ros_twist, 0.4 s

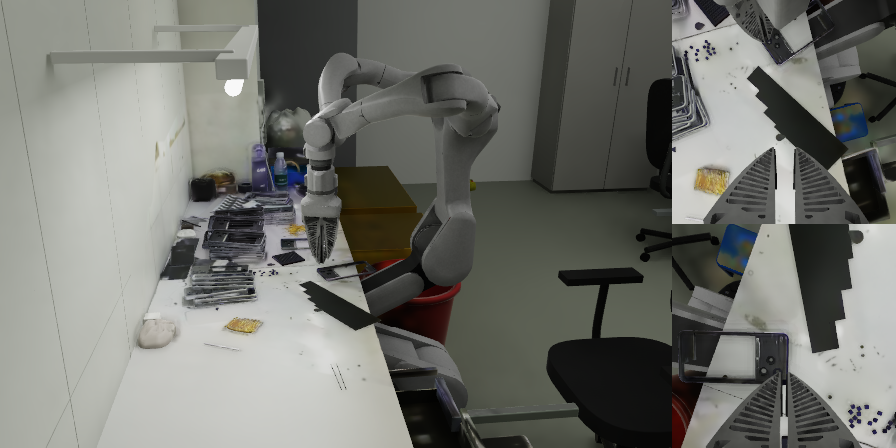R 401 36 54, 1 1 -100, 93 38 1, 5. L 410 261 169, -1 -5 -100, -97 24 0, 24. Camera 526 1787 808, -9 -93 -34, -100 10 0

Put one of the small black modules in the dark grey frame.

right_twist: {linear: {x: -0.008, y: 0.005, z: -0.033}, angular: {x: 0.00, y: 0.00, z: -0.03}}
right_gripper: {position: 0.002}
left_twist: {linear: {x: 0.000, y: 0.000, z: 0.000}, angular: {x: 0.00, y: 0.00, z: 0.00}}
left_gripper: {position: 0.025}
